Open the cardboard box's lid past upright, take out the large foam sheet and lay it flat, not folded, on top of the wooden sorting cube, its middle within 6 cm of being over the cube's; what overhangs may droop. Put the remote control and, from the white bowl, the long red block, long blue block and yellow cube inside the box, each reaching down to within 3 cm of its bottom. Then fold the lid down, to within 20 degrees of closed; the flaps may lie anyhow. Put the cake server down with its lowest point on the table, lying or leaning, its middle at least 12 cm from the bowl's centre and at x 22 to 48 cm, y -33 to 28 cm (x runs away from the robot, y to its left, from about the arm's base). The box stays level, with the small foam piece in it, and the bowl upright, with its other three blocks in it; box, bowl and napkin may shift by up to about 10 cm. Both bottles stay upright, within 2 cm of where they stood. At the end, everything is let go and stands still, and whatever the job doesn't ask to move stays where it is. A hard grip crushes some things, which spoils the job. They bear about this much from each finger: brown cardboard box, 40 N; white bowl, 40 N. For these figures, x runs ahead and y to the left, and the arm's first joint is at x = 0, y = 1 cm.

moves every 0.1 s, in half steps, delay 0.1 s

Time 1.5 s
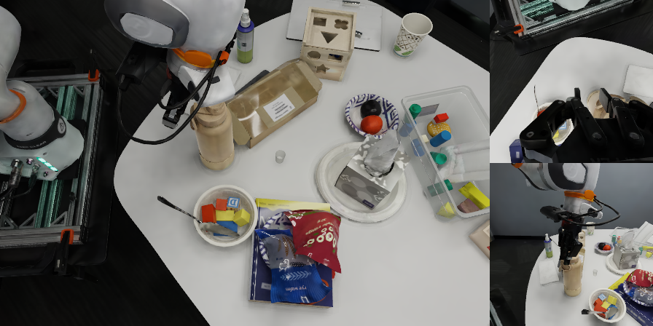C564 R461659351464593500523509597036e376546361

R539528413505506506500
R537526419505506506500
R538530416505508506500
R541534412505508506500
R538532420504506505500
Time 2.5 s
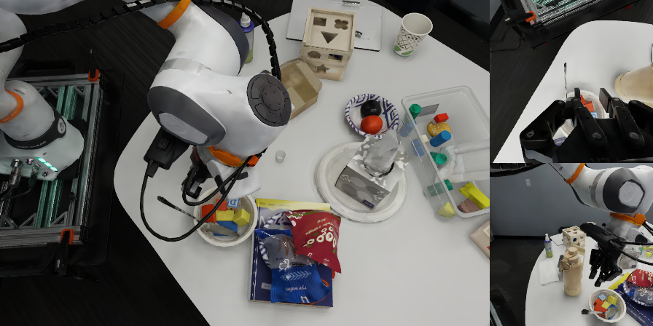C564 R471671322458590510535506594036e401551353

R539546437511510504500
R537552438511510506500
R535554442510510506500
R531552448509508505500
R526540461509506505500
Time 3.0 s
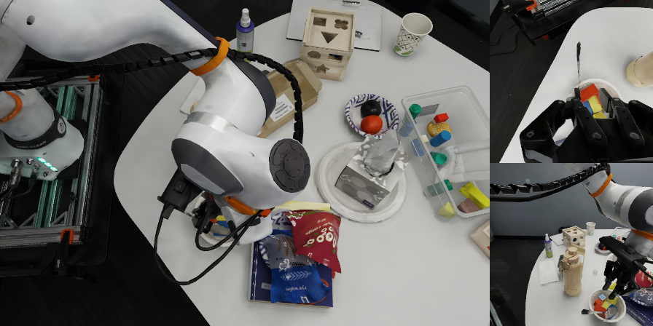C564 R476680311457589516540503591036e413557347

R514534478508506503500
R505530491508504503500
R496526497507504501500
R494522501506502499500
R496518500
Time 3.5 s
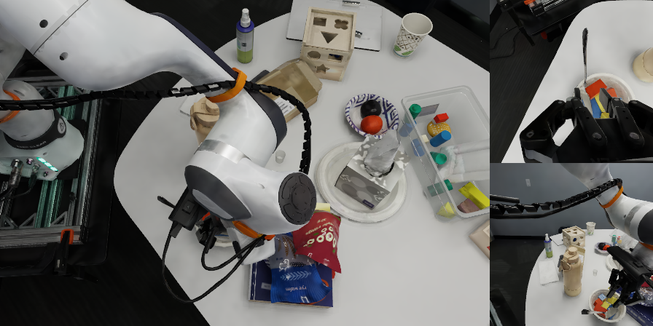C564 R477687308454587519543503590036e420562344

R496518500505502497500
R494520501
R493522499
R491520500504502498500
R494514501
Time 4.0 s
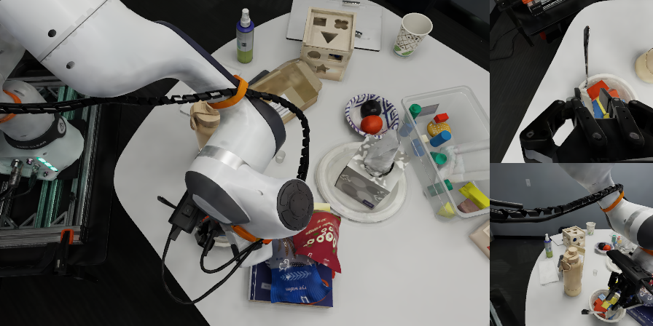C564 R476690308454586520544502590036e421563343

R496510500
R498506501
R500504500503502496500
R500504500503502496500
R500504500503502496500
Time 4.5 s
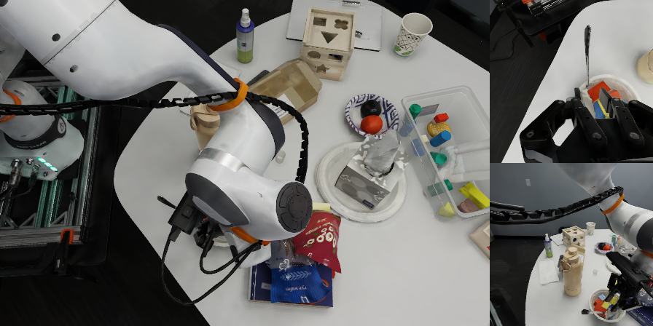C564 R475692308453586521544502590036e421563343

hold
hold
hold
hold
hold
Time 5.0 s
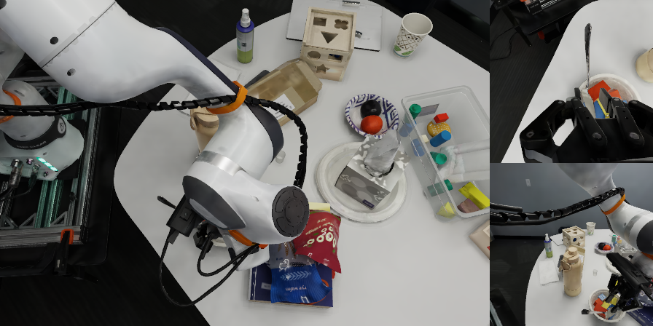C564 R475692307455586522545501589036e421563343

hold
R498514505
R497530508500502500500
R490542511
R484546514
R486540513
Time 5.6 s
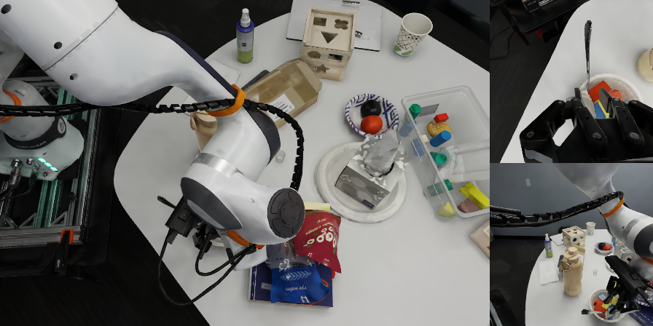C564 R474696308455587523545500589036e422564342

R486534513
R491526513
R493522512
R494520511
R498514510
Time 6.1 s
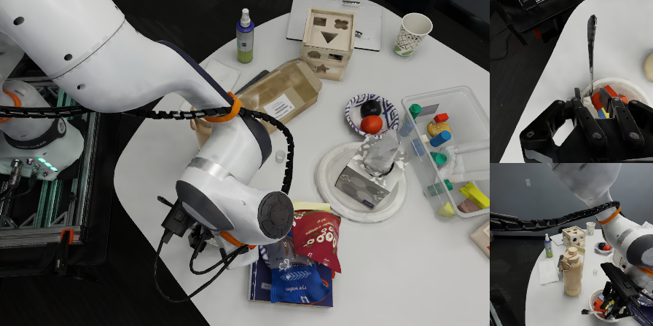C564 R471701310455586523546500589036e423565342

R501510506
R503506505
R504504505
R504504505
R501504506
R497504508
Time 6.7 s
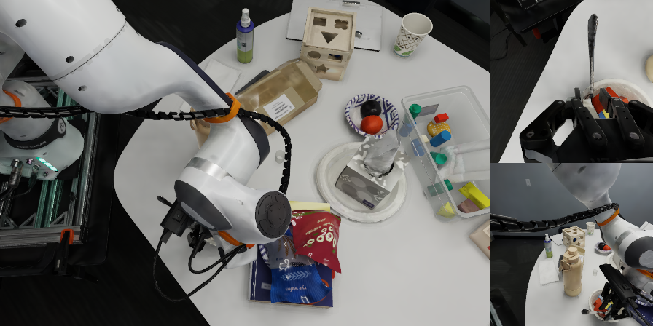C564 R470703310455586523546500589036e423565342

R493502508
R491502509
R492500506
R494498505
R497496504499500498464
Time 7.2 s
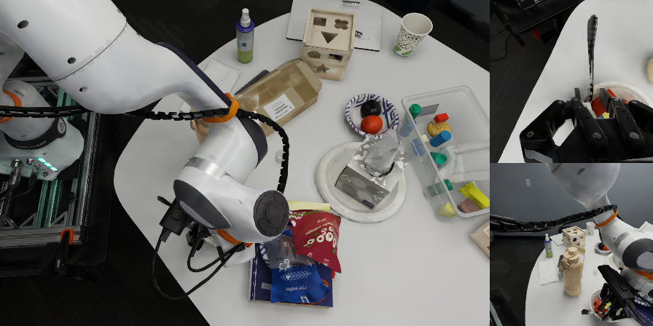C564 R469704311455586523545500589036e423565342

R497496504499500498464
R498494505499500498467
R498494505500500500477
R498492505500500500485
R499492503500500500494
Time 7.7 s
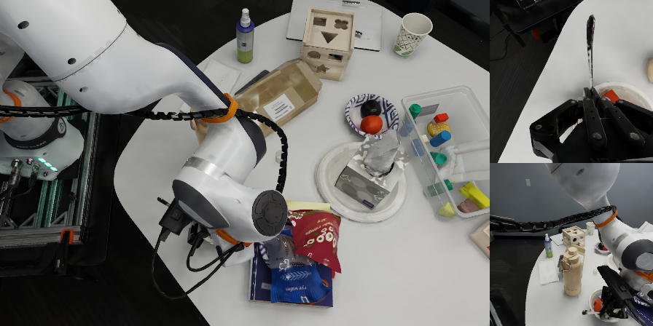C564 R469704311455586523545500589005e423565342

R499492503
R498494501
hold
hold
hold
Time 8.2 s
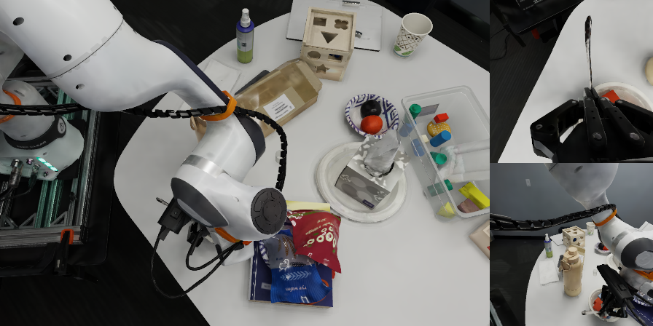C564 R469703312455587523545500589004e422564343

hold
R495480503
R489460505
R489424505
R491392504
R478390501489506496496
R463400497478510491496
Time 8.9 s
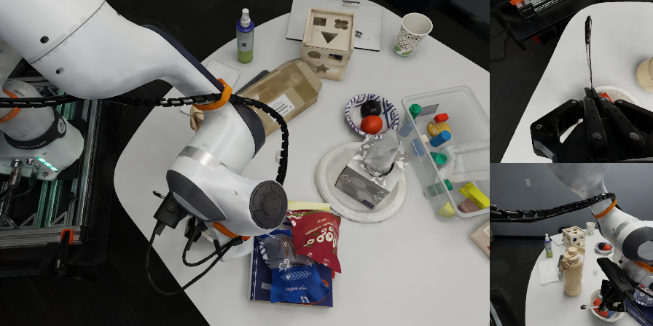C564 R469694313456587524546499589004e417560344

R444444493467516487496
R434482491460518481496
R430520493457520478496
R429542496456522477496
R433552498455522475496
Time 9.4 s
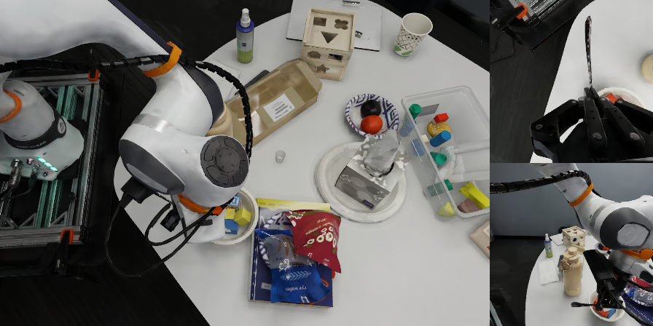C564 R461687311467594510555511583004e400551350

R438554500457522474496
R444556502456522472496
R447556501458522471496
R453560500460522470496
R457562498460522472496
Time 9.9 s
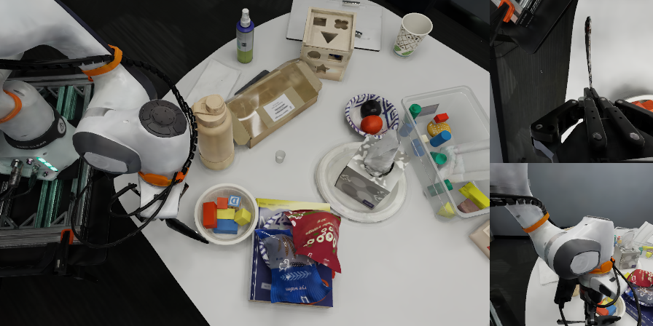C564 R450699312481597485568524569004e391548352

R469568495462522471496
R481572493464522475496
R493562490475518479496e573524468
R502566490484514485496e585530464
R507564486492508493496
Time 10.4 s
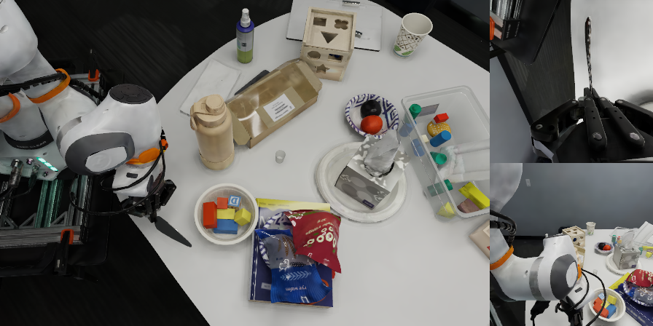C564 R443709313493594465579527555004e394549350

R516550482
R521544479
R522540481
R518538483
R517536485
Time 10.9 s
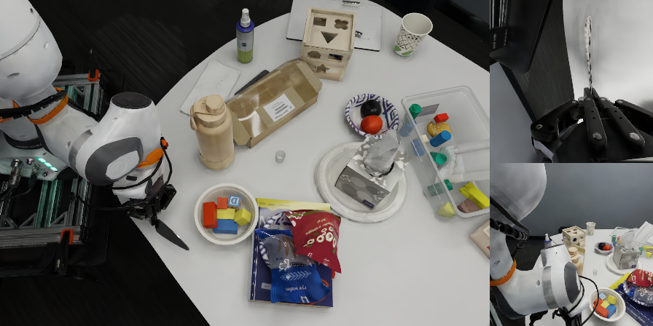C564 R442716313493593463581526552004e403553346

R517530485
R517522485
R517516485
R516512486
R516510488
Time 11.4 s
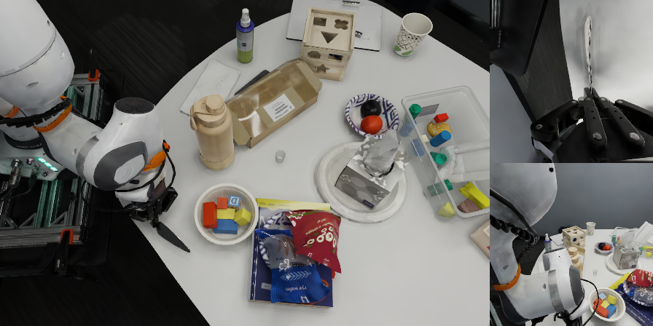C564 R443719313493593464581526552004e407555345

R513510490
R506510493
R497508499
R495506503
R496504502500500500540
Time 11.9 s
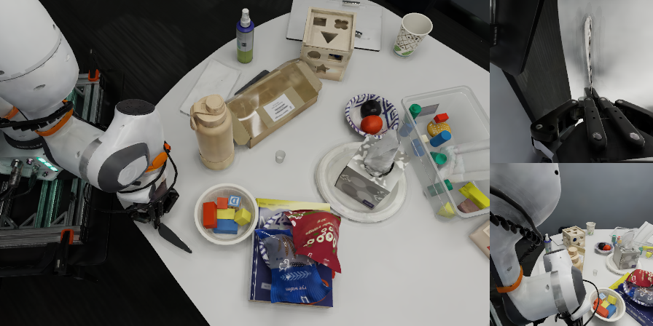C564 R443720312494593463581526552004e408555344

R496504502500500500540
R497504499500500500540
R497504499500500500540
R497504499500500500532
R497502499500500500523
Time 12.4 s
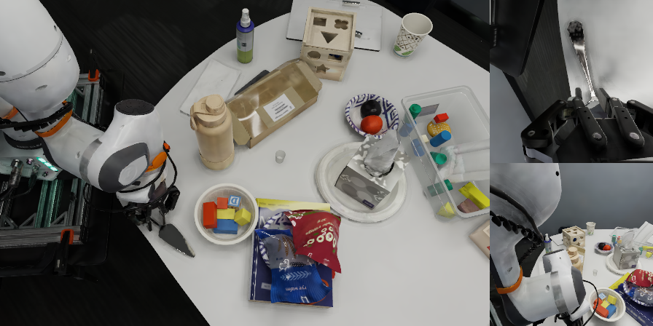C564 R443720312494593463581526552036e409556344

R497502499500500500515
R499502498500500500506
hold
hold
hold
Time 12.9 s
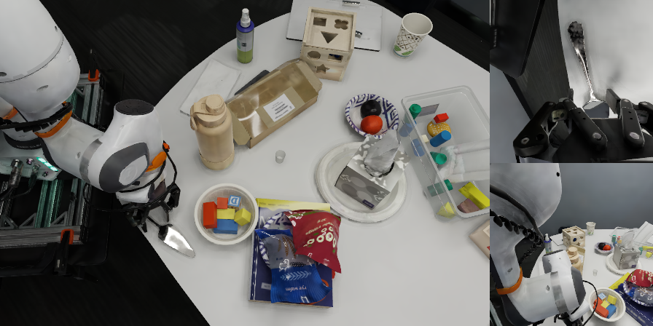C564 R443720312494593463581526552055e408555344

hold
R496480502
R491460504
R493424512498492501500
R492392521495486503500
R493388545488474503500
R492398568484466503500
R486422573482468504500
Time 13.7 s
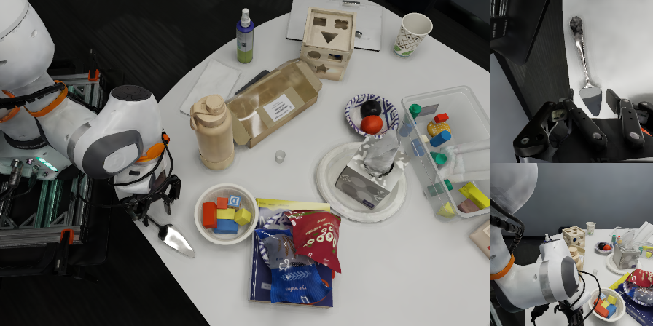C564 R446710315497592462577526558055e397551349

R487440577480468505511
R493450579480468505511
R497458568483470506509
R499462569481470507500
R503464572479468508500
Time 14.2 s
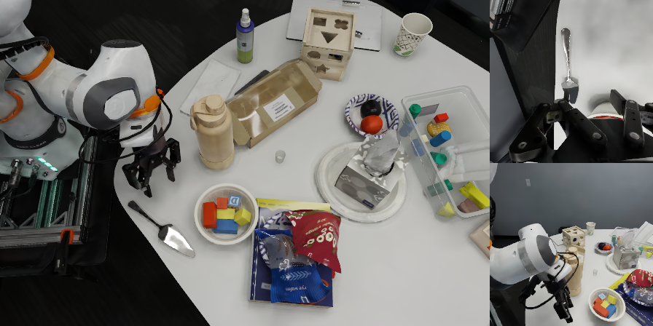C564 R448702331506589454564532570066e384547358

R501468564481470507500
R504470569481468507500
R506470570479466508500
R505472562481470507500
R509472566480468505500
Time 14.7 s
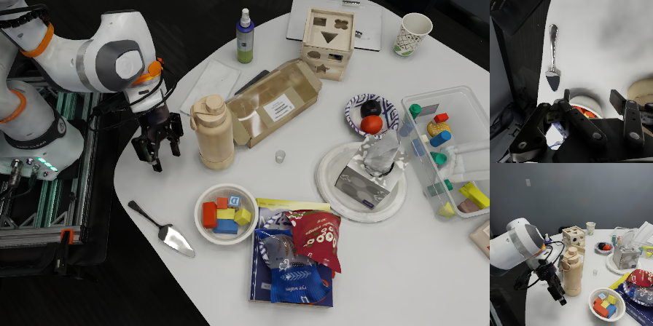C564 R452699346515584448547540579066e381546363

R514472568478468506500
R516472561480470505500
R521474568478470506500
R522478571479468508500
R520482566479472508500
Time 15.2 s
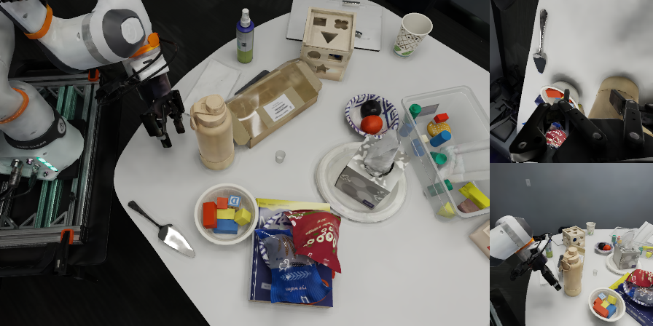C564 R456695360526579445531547583066e380546366

R522486569479470508500
R523490573478468510500
R520492566480472509500
R524492570477470508500
R528492573477468508500
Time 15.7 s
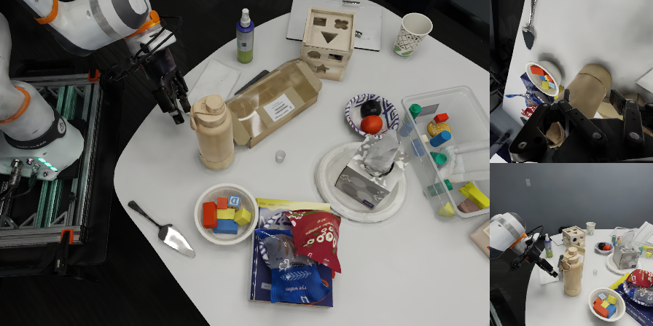C564 R462693374537575444513555583066e384547370

R527492567479470508500
R531492571477468507500
R537492573477466507500
R534494568478470506500
R536496572477468507500
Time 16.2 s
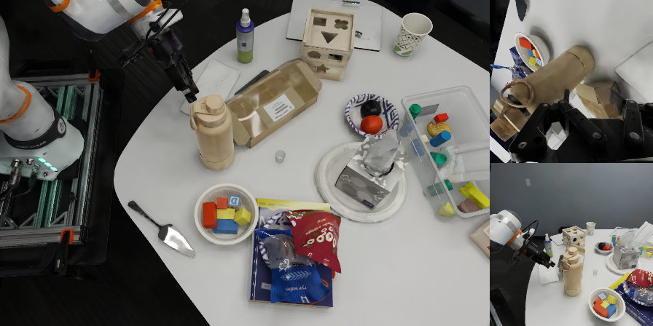C564 R468692389546570446496562578066e390549374

R539496574477466507500
R536498567478468506500
R539500570478468504500
R545500572476466505500
R540500567476470505500
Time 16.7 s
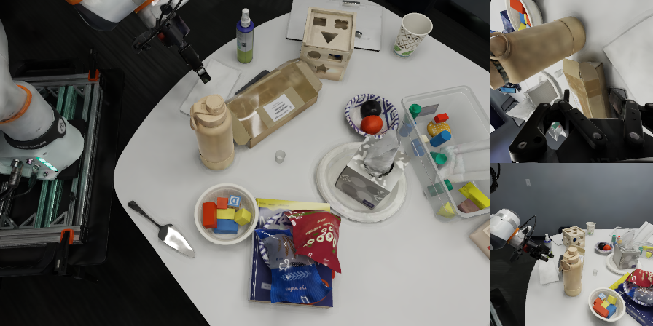C564 R475691403556566451480569570066e398551378

R546506565478470504500
R547510558478470504500
R545512549480472505500
R537510540482478504500
R533512522484484503500
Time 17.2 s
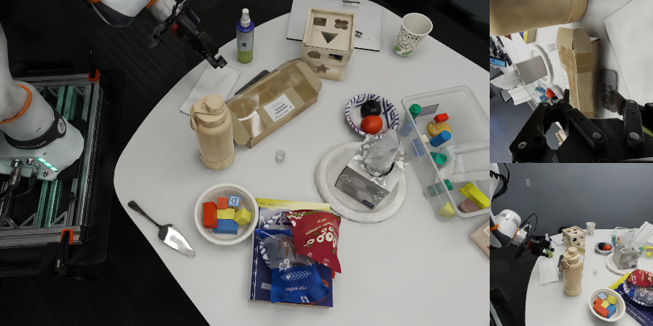C564 R484693414564563457467574558066e406555381

R528514507486488502500
R525514497487492501500
R521514492487494501500
R519510493487494501500
R516508492489494501500
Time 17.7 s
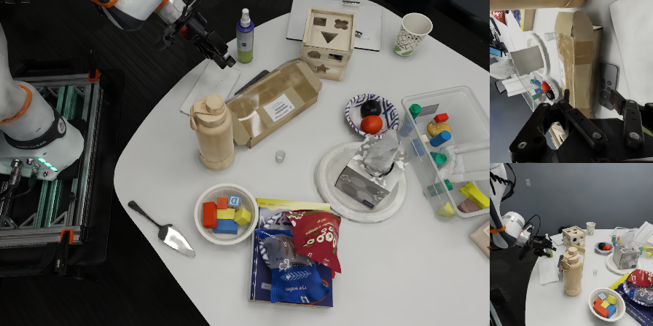C564 R489696416567562459463576554066e412558383

R516508492490496502500
R516508492490496502500
R513504494490496502500
R508502494492496502500
R504500494492498502500
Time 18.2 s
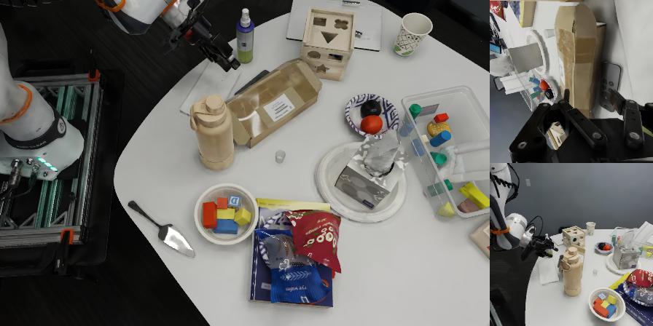C564 R492698416567562459461576552066e414560383

R502498495492498502500
R502496495494498501500
R502496495494498501500
R502496495494500501500
R500496496
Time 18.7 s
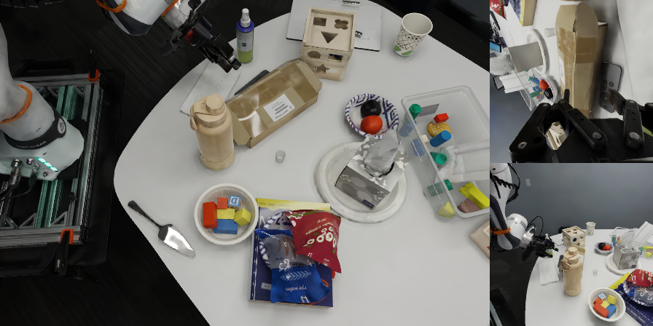C564 R492698416568561459461577550066e415560383

hold
hold
R496500500
R496500500
R496500500
R496500502
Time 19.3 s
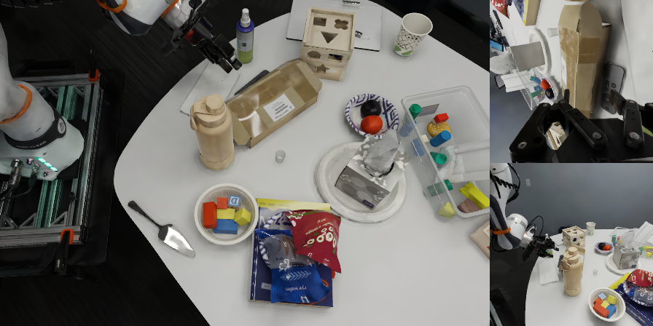C564 R492697415568560458461578549066e415560383

hold
hold
hold
hold
hold
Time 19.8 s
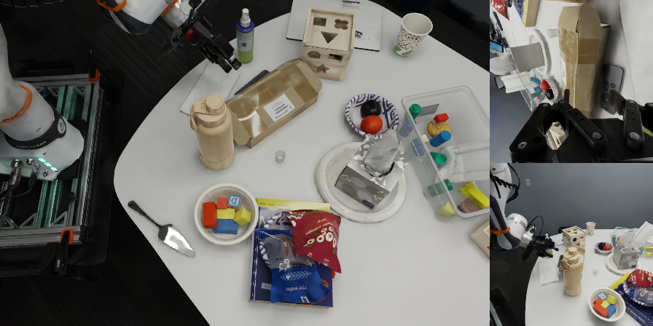C564 R492697415567561457461578549066e415560384

hold
R517512494
R536522487
R548534480
R556542474
R555544472
R549542477
R539534484
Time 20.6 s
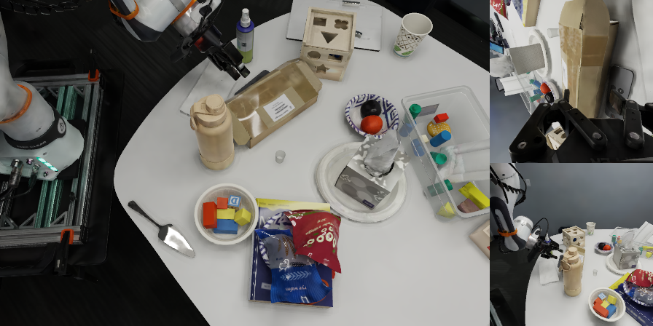C564 R499702411567560455461579548066e420564384

R532530489
R527524492506498499500
R525522493506498499500
R523520492506496499500
R519518493506496499500
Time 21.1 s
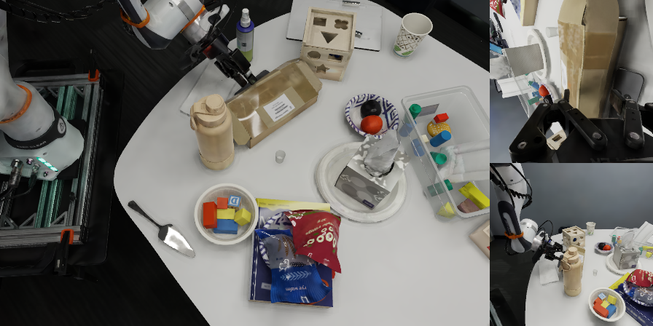C564 R503706409566560455461579547066e424567384

R515516495506496499500
R513512499508498498500
R509510500508498498500
R509508500508498498500
R504508498508496498500
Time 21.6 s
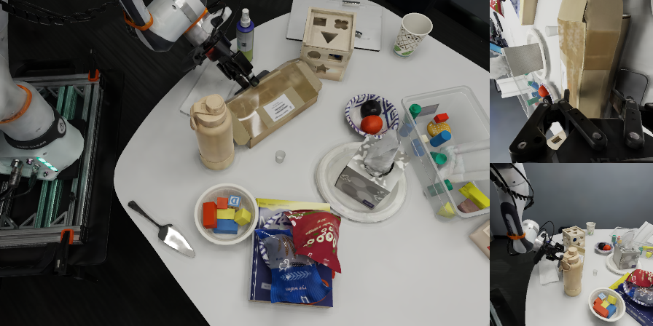C564 R504707408566559454461579547066e426568384

R501508497506496499500
R495508494507498501500
R490508494507498501500
R492506493507498501500
R492504493
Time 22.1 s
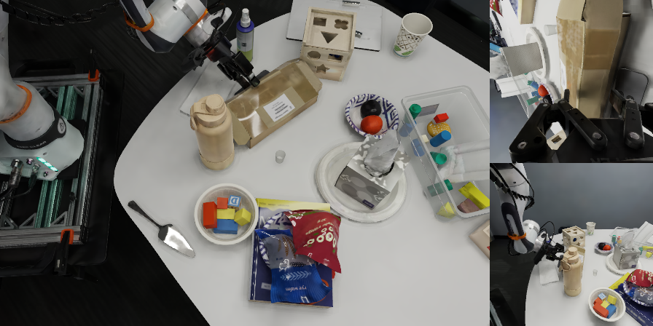C564 R505707409567559455461579548066e426568384

R495504494504498500467
R495504494504498500467
R495504494504498500470
R497504493504498500479
R497500495503498501488
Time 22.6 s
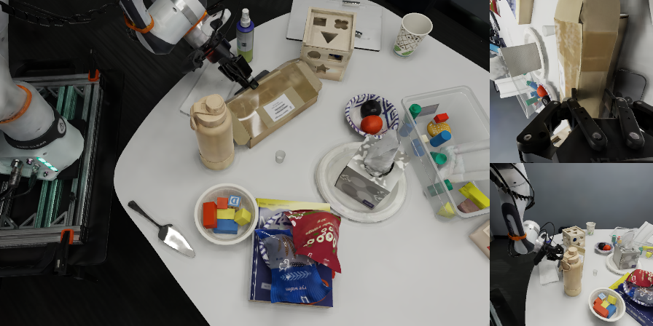C564 R504708408567560456461578548043e426568384

R496498497503500501492
R496498497503500501492
R496498497500500500492
hold
R502470486513502509490
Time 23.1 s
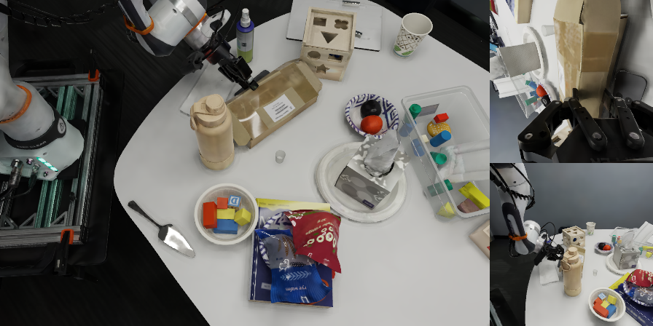C564 R504708408567561458460578549041e425567382

R506438475525502519490
R521414455535504528490
R531396439537504531490
R545398430537506531490
R550410432536506530490
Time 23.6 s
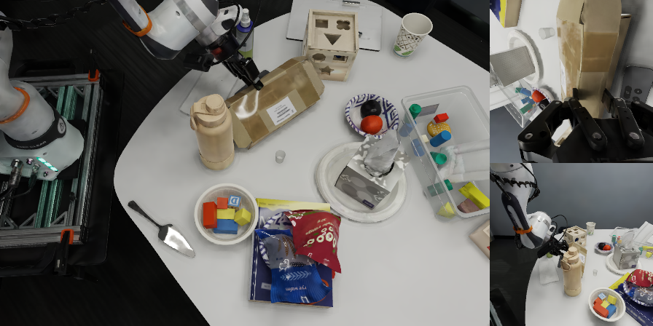C564 R508699402556577470451560563041e418560373

R553432444536506530490
R552452456536506530490
R554468464538504529490
R556476465538504529490
R557480462539502530490
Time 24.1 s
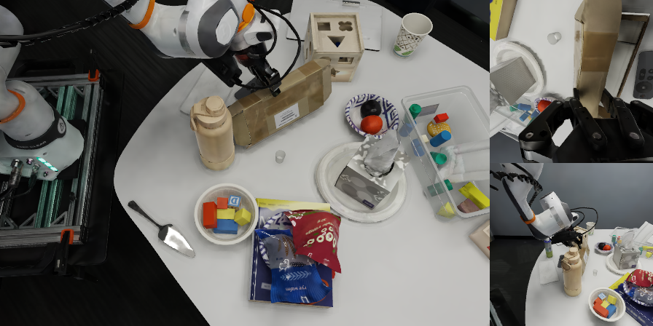C564 R517687390539592490449530580039e412555362

R557486462540502530490
R555494463543500531490
R552502469547500533490
R549506477551498533490
R548506484552496531490
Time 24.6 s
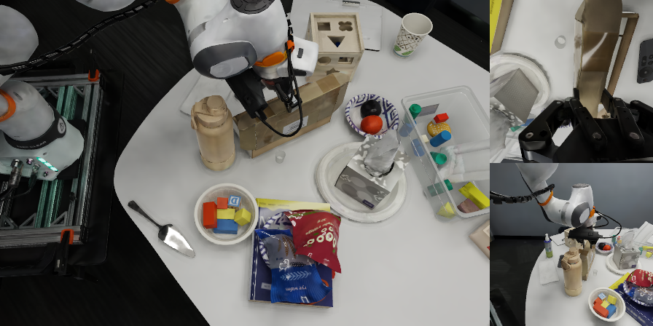C564 R525683377524597511452501588039e414557351

R539504504542494524490
R535506512542492522490
R529506519542490522490
R524506522542490520490
R520506528536490516490
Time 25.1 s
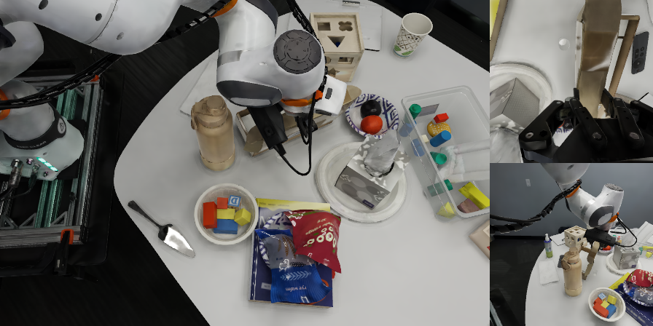C564 R530684369512595530456478587039e420564338

R518506529534490515490
R515506533533490513490
R514504533533490513490
R513504532534490515490
R512504530534490515490
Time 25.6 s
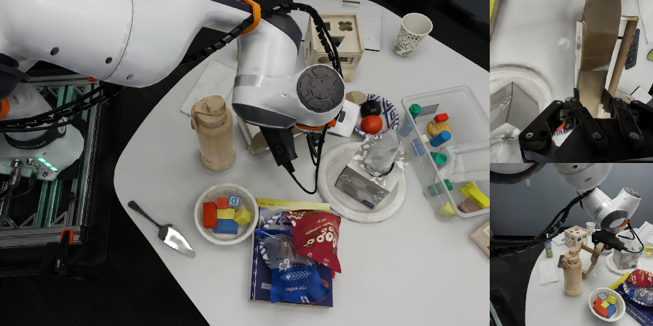C564 R533685366506591541458465584039e423570331

R511504532530490512490
R508500536526490508490
R503498540522490505490
R500496542518490505490
R498494543518490505490e515516499
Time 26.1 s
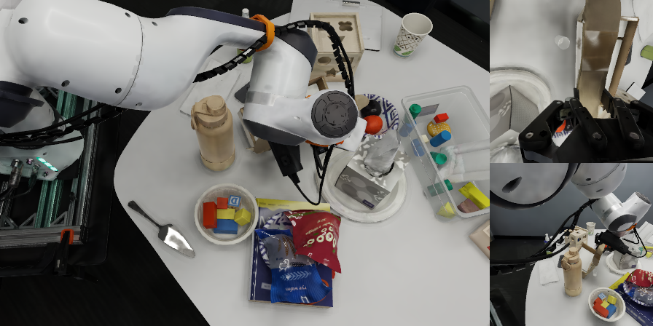C564 R535686365503588547460458581039e426574327

R498494538515490504523
R500496529512492503523
R503500516507494501523
R504498509504496500514
R504496505503496501506
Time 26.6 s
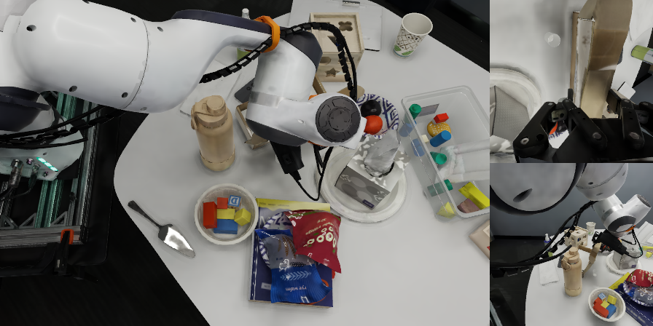C564 R534686369500585553458452577059e427576326

R504494505
R503494505
R504496503
hold
hold
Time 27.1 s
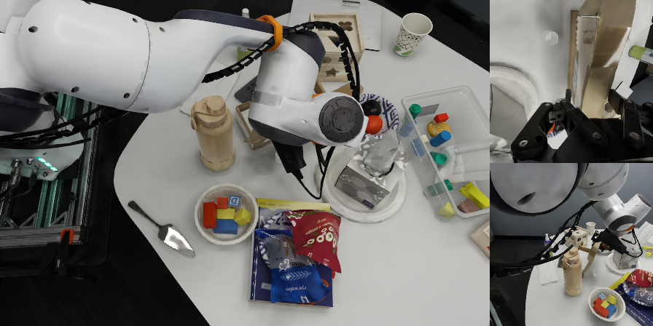C564 R534685370499584554457451576062e427576326

R499504498
hold
hold
hold
hold
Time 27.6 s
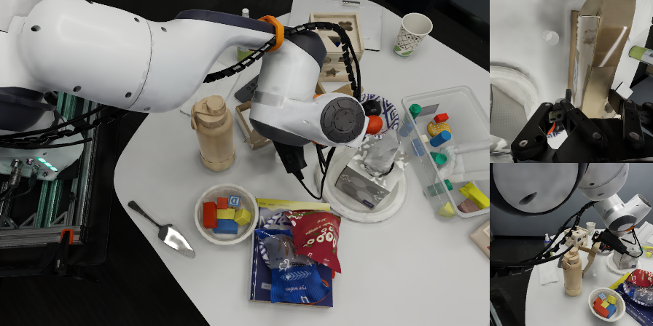C564 R534686370499584554457451576062e428576327

hold
R495478485
R489456472
R492438468499514507500
R493426470498528514500
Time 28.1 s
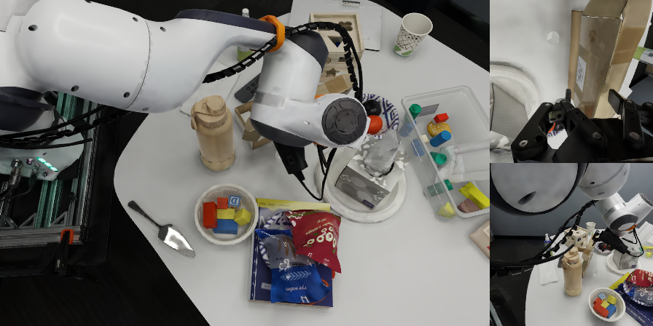C564 R535684368499584554457451576062e427576327

R498428492497540521460
R503434512495546527460
R508448532494548529460
R514460544494550529460
R520474552494550529460
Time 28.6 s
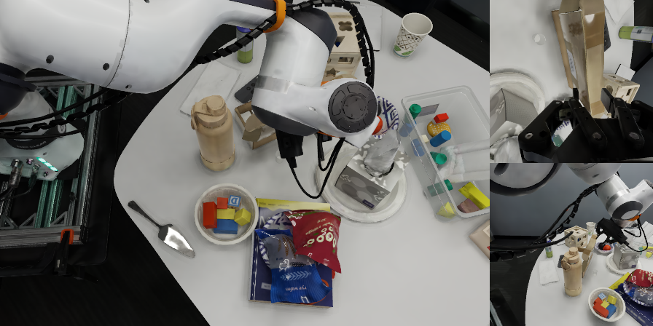C564 R537673369502584555482447583036e425572330

R523482553494550529469
R526492552493552528477
R528498551495554527487
R528506551494554525500
R530510550494554525500
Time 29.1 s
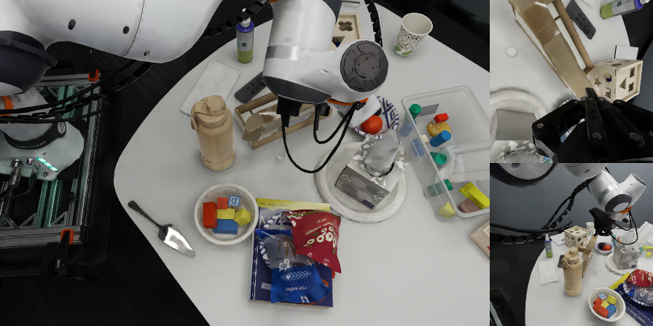C564 R542670381502585552516448584000e428571338

R531516552494554525500
R531520552497554526500
R531526552497554526500
R533532551498554525500
R533538551498554525500
